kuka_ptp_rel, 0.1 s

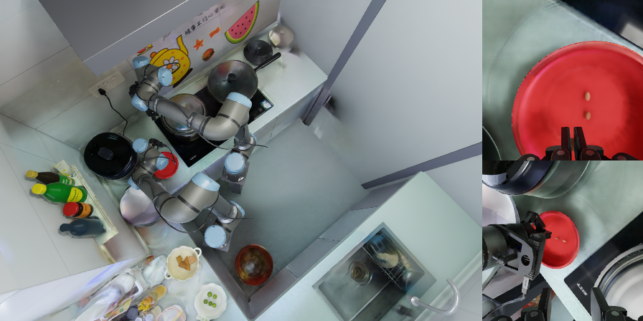R joints -103 -98 -81 -103 117 -23, 483 -332 349, -6 47 -88, 11 -87 -47, 40. L joints -113 -110 -102 -57 91 75, 480 -135 100, 0 0 -100, -99 14 0, 6. Camera -124 130 1582, 6 -26 -96, -97 -24 0

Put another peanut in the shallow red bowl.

R: GRIP(40.3)
L: PTP_REL {A1 -0.12, A2 -2.86, A3 -1.46, A4 4.32, A5 0.00, A6 -0.15}
L: GRIP(6.3)
